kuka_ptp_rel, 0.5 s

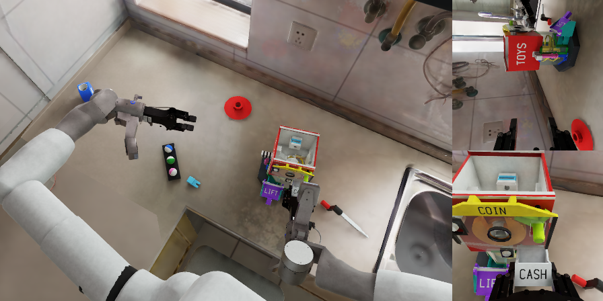R joints 101 31 -125 -130 111 -18 -73, 429 -43 140, 82 20 -54, 24 -97 1, 45. L joints -108 79 131 -72 42 -68 43, 441 332 222, 36 -90 -24, -15 19 -97, 43. Camera 99 26 1024, 36 19 -91, 47 -88 0

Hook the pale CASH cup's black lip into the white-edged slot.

R: PTP_REL {A1 -17.41, A2 3.27, A3 1.47, A4 3.00, A5 -30.22, A6 -0.52, A7 -6.87}
R: GRIP(0.0)
L: GRIP(43.5)
